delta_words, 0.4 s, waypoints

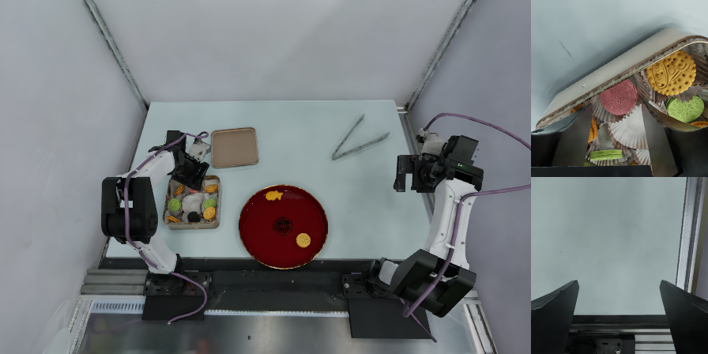R 413 757 416, 1 83 56, 100 0 -1, 85. L -281 907 510, 16 94 30, 88 0 -48, 53. Camera 959, -2 86 51, 100 2 0

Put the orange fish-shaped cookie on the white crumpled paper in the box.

R right 0 tipaway 0 L right 29 up 58 near 2 ccw 2 close 2
